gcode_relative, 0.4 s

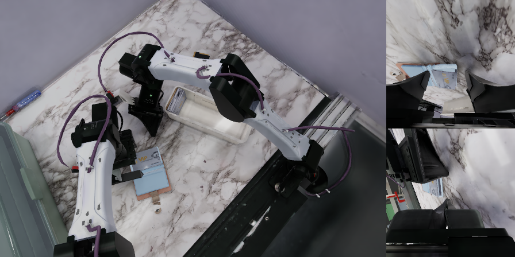R 401 -69 27, -27 73 -63, 64 -35 -69, 0. L 374 30 17, -2 10 -99, 87 -49 -6, 87. Camera 149 3 752, 21 -22 -95, -72 -69 0

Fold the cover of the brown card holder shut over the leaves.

T2 G91 G1 X-1.8 Y1.0 Z6.5 A-0.1 B0.2 C0.1 S80.4
